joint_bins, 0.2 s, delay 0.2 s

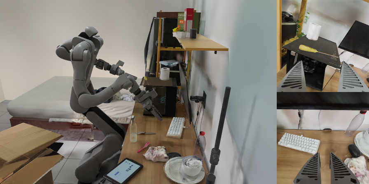R joints -72 -19 0 -128 77 -79 -61, 527 -203 183, 64 4 -77, 5 -100 0, 34. L joints 158 -18 -7 -165 -19 13 -16, 300 261 327, 93 1 -37, 14 -93 33, 119. Camera 522 -1544 862, -10 93 -34, 99 11 0

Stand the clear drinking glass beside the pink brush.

124 111 138 133 124 133 151 74 128 128 128 128 128 128 128 253
